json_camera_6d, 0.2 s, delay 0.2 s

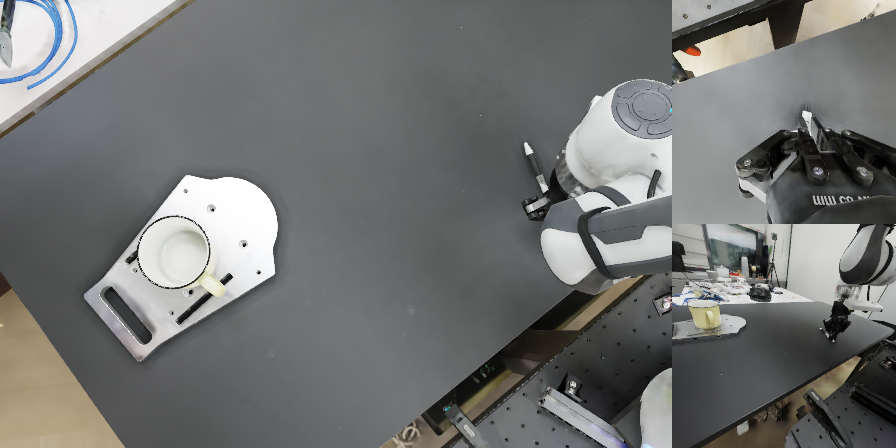R 317 -19 990, 5 28 96, -94 35 -5, 13. Camera 989, 0 -15 -99
{"arm": {"position": [0.317, -0.019, 0.990], "rotation": [0.347, 0.896, -0.277, -0.937, 0.347, -0.052], "gripper": 0.013}}

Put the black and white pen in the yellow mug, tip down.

{"arm": {"position": [0.318, -0.026, 0.940], "rotation": [0.347, 0.896, -0.277, -0.937, 0.346, -0.052], "gripper": 0.000}}
